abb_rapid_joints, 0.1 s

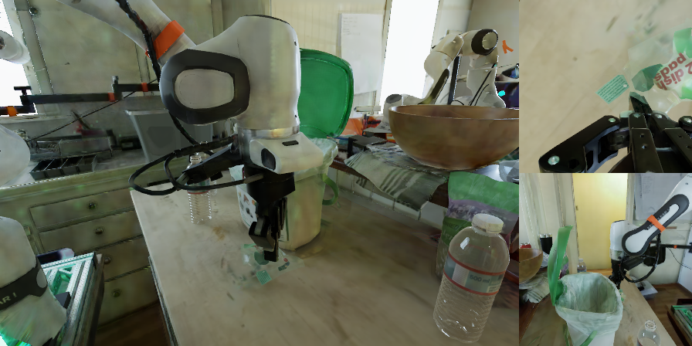R joints -13 -4 -9 -139 -1 136 21, 442 -184 96, 0 0 -100, 67 74 0, 3. Camera 290 -511 369, 36 87 -33, 92 -39 -3
MoveAbsJ [-13.4,-3.6,-9.0,-139.2,-1.0,136.4,20.6], vmax, fine, tool0;
g_MoveTo 3.3;

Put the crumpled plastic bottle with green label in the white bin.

MoveAbsJ [-13.2,-10.2,-8.5,-140.2,-0.9,131.4,17.5], vmax, fine, tool0;
g_MoveTo 0.0;
